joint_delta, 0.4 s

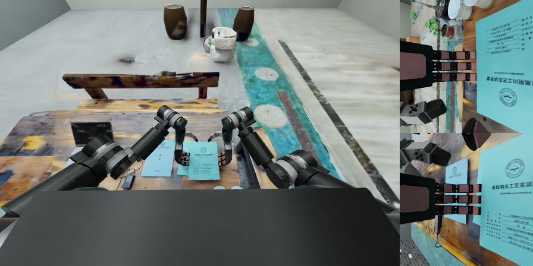R joints 142 -105 -113 -48 0 106 116, 515 -68 188, 75 24 -61, -66 20 -73, 117, tips -37 85 167, 82 204 221, 79 233 197, 77 252 165. L joints 28 106 132 38 -21 -102 54, 517 28 186, 78 -29 -56, 62 17 77, 118, tips -32 -92 165, 69 -214 207, 65 -237 178, 60 -259 149. Torso joints 16. Base. Camera 112 2 963, 55 0 -84, -1 -100 0

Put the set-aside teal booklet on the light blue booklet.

R500500500500500500500499t500500500i499500500m500500500r500500500 L500500500500500500500499t500500500i500500500m500500500r500500500 B500520500
